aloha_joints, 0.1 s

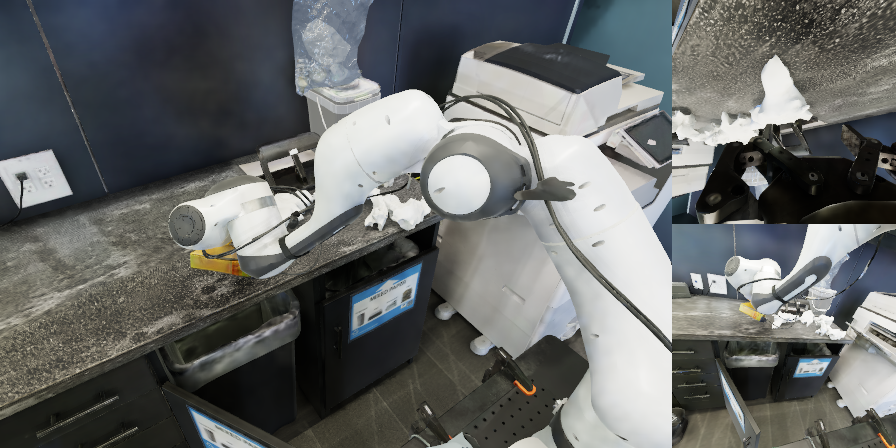R joints 14 45 22 -84 -82 118 119, 750 260 111, 62 -48 -62, 65 76 6, 88. Camera -33 499 737, 66 -42 -62, -53 -85 1
[0.248, 0.790, 0.381, -1.463, -1.431, 2.062, 2.079, 1.00]

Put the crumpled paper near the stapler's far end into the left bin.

[0.272, 0.807, 0.374, -1.450, -1.427, 2.018, 2.080, 1.00]
